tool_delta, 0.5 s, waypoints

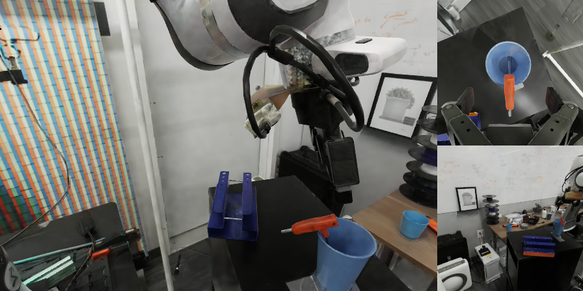R 177 205 299, 27 96 -6, -18 -2 -98, 88. Camera 439, -1 41 91, 100 2 0

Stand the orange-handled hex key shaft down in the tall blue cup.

R497499495500498499499
